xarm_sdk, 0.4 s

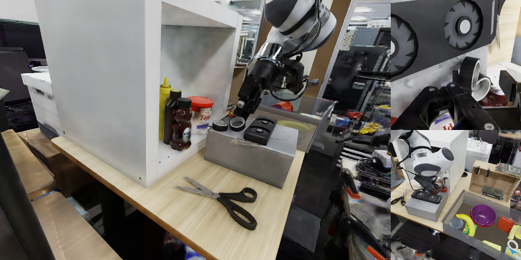R 465 79 142, 12 57 -81, 3 82 57, 54. Camera 310 588 313, 46 -79 -40, -84 -54 10
arm.set_servo_cartesian([465.1, 79.1, 141.7, 144.8, 4.7, 174.4])
arm.set_gripper_position(523)

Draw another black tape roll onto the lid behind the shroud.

arm.set_servo_cartesian([462.4, 79.6, 141.3, 144.8, 4.7, 174.4])
arm.set_gripper_position(730)
